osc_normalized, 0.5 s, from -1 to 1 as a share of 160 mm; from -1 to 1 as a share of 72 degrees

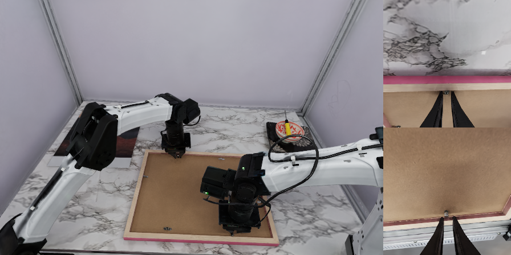R 104 -118 40, -2 -4 -100, -8 -100 4, 16. L 381 58 27, 8 -7 -99, 6 -100 7, 16. Camera -167 24 640, 76 -2 -65, 1 -100 4

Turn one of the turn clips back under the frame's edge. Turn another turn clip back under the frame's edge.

[0.223, -0.172, 0.080, 0.000, -0.003, 0.155, 0.68, -0.202, 0.167, 0.137, 0.007, -0.013, -0.158, 0.68]
